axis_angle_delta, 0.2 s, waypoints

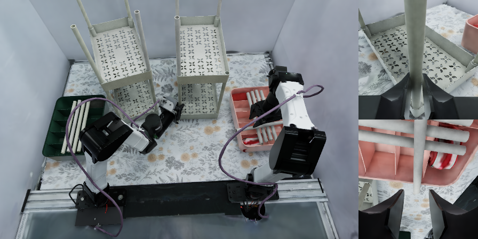R 248 -330 147, 1 -3 -100, -98 -19 -1, 34. L 366 -32 117, 80 -59 6, -59 -80 0, 15. Camera -173 -25 929, 49 0 -87, -4 -100 -2

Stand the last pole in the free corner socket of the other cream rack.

right position: -0.1 0.1 -0.6; rotation: 0.67 0.24 -0.70 2.9; gripper: 3.4
left position: 1.0 0.3 0.3; rotation: -0.03 -0.44 0.90 1.6; gripper: 0.0
